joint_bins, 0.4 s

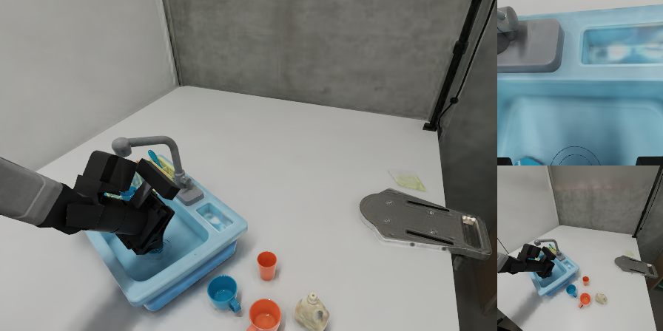R joints -1 127 69 10 4 22, 490 -5 83, 66 -8 -75, -33 -92 -20, 27. Camera 192 -371 565, 74 35 -58, 40 -92 -4

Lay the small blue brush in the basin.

129 131 128 131 128 129 76
